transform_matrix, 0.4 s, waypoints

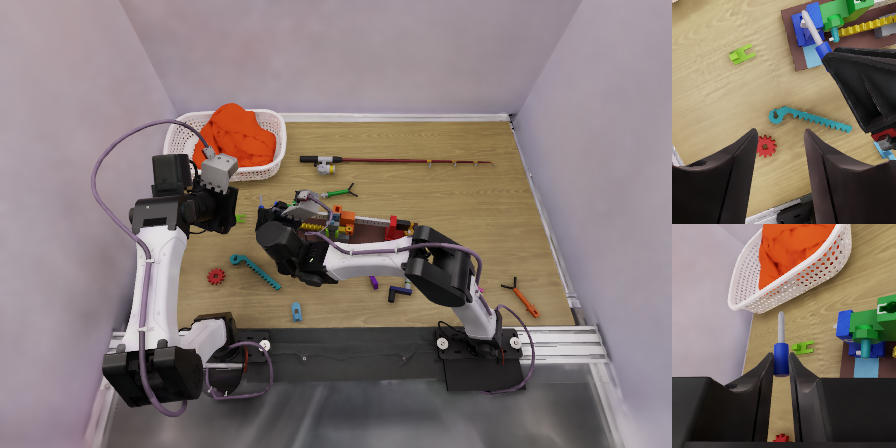R 287 210 172, 94 28 -17, 9 -73 -68, 12. L 249 291 213, 60 -26 -76, -40 -92 0, 41. Camera -183 49 938, 49 -1 -87, -1 -100 1
right matrix: 0.316 0.090 0.944 0.287 -0.626 -0.728 0.279 0.210 0.713 -0.679 -0.174 0.172; gripper: 0.012
left matrix: 0.697 -0.398 0.596 0.249 -0.299 -0.918 -0.263 0.291 0.652 0.005 -0.758 0.213; gripper: 0.041

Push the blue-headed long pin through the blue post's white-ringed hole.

right matrix: 0.191 -0.045 0.981 0.254 -0.873 -0.464 0.149 0.204 0.448 -0.885 -0.128 0.106; gripper: 0.000
left matrix: 0.697 -0.399 0.596 0.249 -0.299 -0.917 -0.264 0.291 0.652 0.006 -0.759 0.213; gripper: 0.042
